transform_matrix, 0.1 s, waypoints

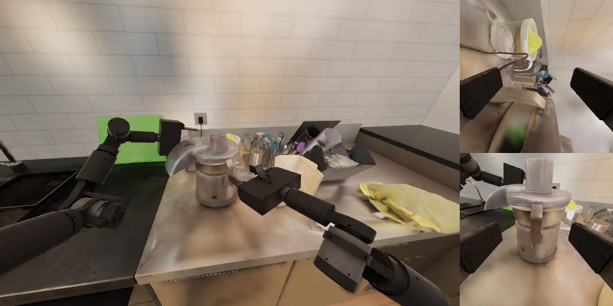R 546 50 229, 66 72 -21, 74 -67 1, 83. L 781 325 234, 69 -68 -26, 19 -17 97, 84. Base. Head 11 29. Camera 141 15 529, 86 17 -48, 20 -98 1
right matrix: 0.132 0.740 0.659 0.546 0.159 -0.672 0.723 0.050 0.978 0.009 -0.207 0.229; gripper: 0.083
left matrix: 0.700 0.191 0.688 0.781 0.714 -0.172 -0.678 0.325 -0.011 0.966 -0.257 0.234; gripper: 0.084
base: 0.000 0.000 0.000
head: 0.200 0.497

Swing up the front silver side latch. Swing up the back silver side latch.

right matrix: 0.147 0.744 0.651 0.544 0.156 -0.668 0.728 0.047 0.977 -0.005 -0.215 0.232; gripper: 0.086
left matrix: 0.694 0.170 0.700 0.780 0.720 -0.184 -0.669 0.330 0.015 0.968 -0.251 0.237; gripper: 0.086
base: 0.000 0.000 -0.001
